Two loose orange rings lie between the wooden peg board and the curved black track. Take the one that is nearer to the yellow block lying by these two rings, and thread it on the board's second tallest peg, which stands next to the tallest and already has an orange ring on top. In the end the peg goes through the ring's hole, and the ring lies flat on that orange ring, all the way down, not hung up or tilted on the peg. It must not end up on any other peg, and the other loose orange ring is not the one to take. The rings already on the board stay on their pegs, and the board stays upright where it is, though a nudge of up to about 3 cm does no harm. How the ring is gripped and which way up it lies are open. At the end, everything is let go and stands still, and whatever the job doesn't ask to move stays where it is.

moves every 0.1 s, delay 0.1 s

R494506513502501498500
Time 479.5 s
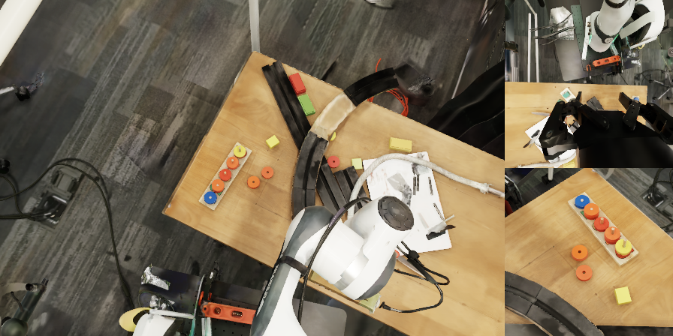C575 R529782265474594477411486543082e478688187

R489511526503502496500
R483517537504503495500
R480521542504503495500
R479522544503504495500
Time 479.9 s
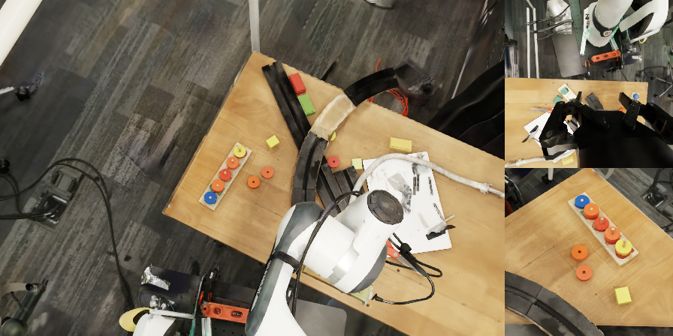C575 R527784271477595480410488543082e478687188

R485518533502503497500
R485517533503504497500
R486518536503504497500
R483520540504504496500
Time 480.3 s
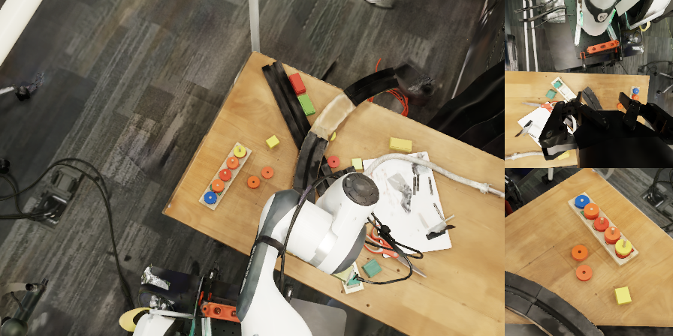C575 R522790282481597482411490544082e480686193

R486517532503503497500
R485519533503503497500
R485520535503504497500
R483522539503504497500
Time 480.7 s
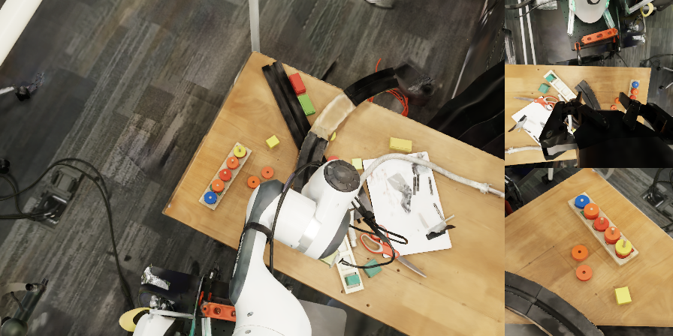C575 R518795292484598485411492545082e481685199

R486518532502504497500
R486519533502504497500
R486520537503504497500
R484522542504504497500
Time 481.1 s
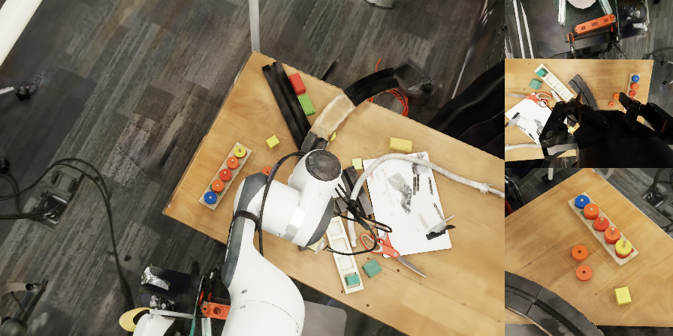C575 R514801301488599488412495547082e482685206

R487518535503503498500
R487520535502503498500
R487522537503504497500
R486525541503504497500
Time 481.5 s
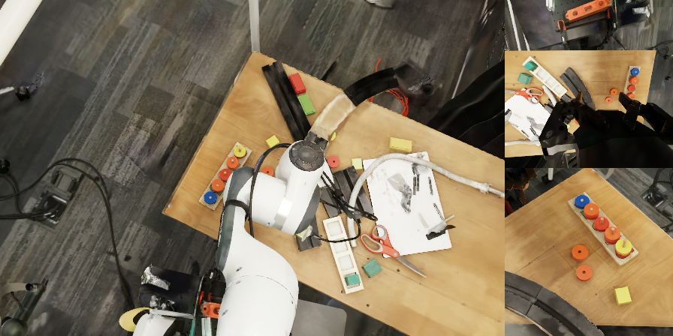C575 R509807310491599491412496548082e484685214

R488520534503503498500
R488523534502503497500
R488526535503504497500
R487529538503504496500
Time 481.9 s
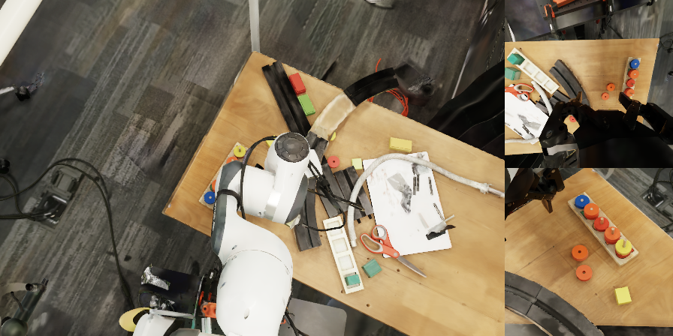C575 R506814319493600495413497550082e485686223

R490525531502503497500
R491528531502503496500
R493529531503503496500
R493530530503503495500
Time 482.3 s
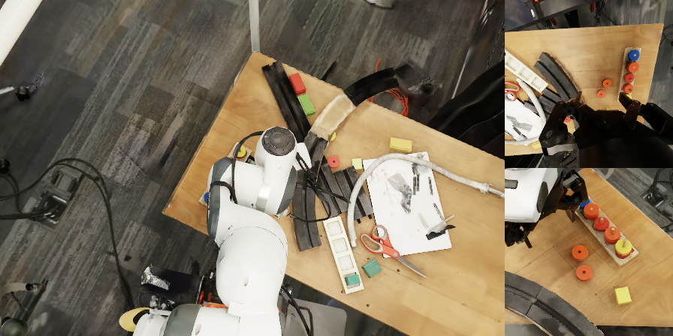C575 R502822327496600497415498552082e486688233

R493529527502502496500
R496520520501502497500
R497517518
R499514516
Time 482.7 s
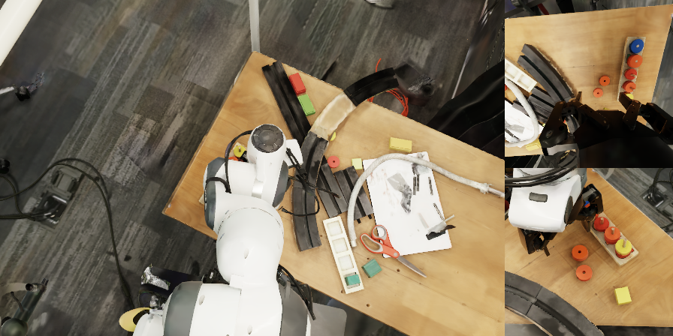C575 R499830333499600499415499553082e486691241

R499514515
R499513513
R499511511
R499510510
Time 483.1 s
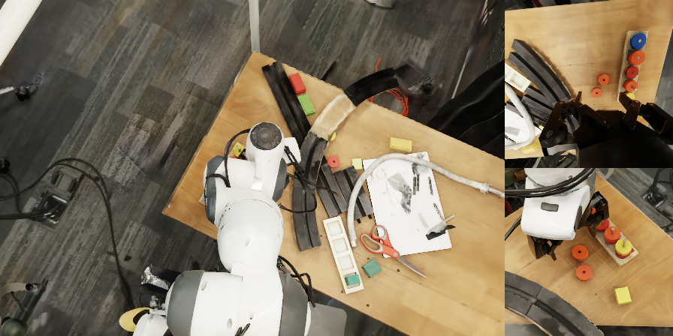C575 R499834335499600499416499554082e487694246

R499509510
R499509509
R500507508
R500506507
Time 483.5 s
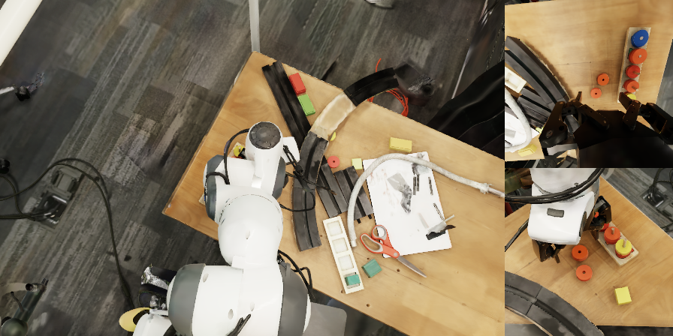C575 R498836336499600499416500554082e487695248

R500505507
R500504507
R500502506
R500501506
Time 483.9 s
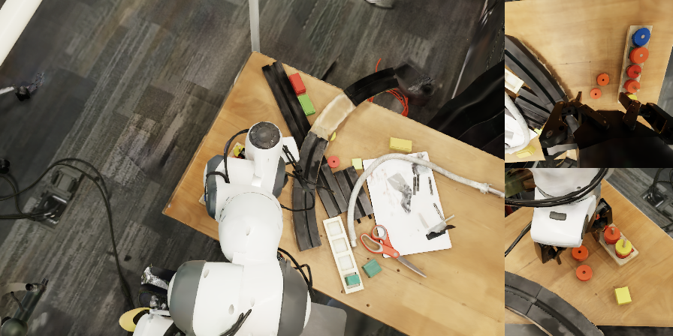C575 R498838337499600499416500554082e487695249

R500501505
R500501505
R500501504
R500501503
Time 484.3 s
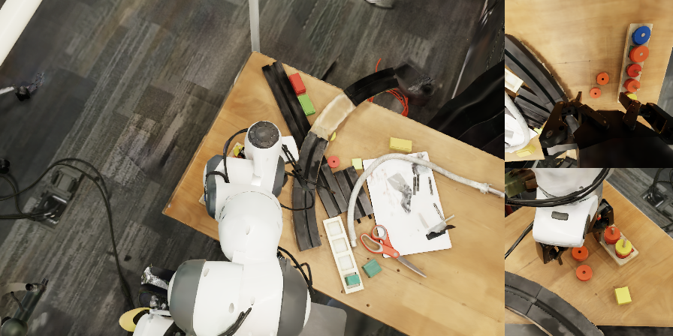C575 R498838338500600499416500554082e487696250

hold
hold
hold
hold
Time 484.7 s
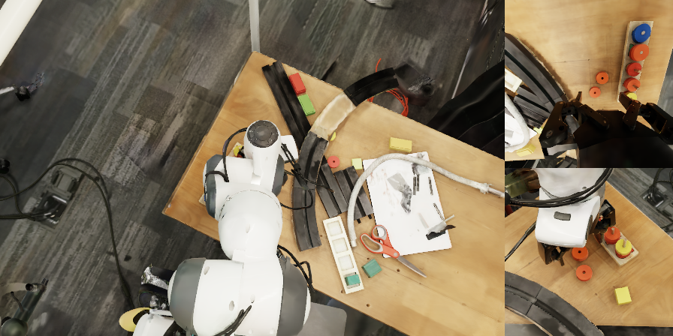C575 R498838338500600500416500554082e487696250

hold
R508506507500499500473
R515512513500499500473
R516513513500499500476
R515519510500499500486
